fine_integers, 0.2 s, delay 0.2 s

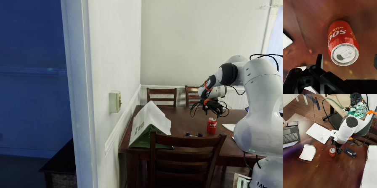R 735 299 151, 23 -4 -97, 17 98 0, 87. Camera -563 112 611, 80 55 -23, 57 -82 2
73479,29929,15114,2508,28933,-354,8740

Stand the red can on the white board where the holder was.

74367,29589,10765,2472,28867,-286,8783
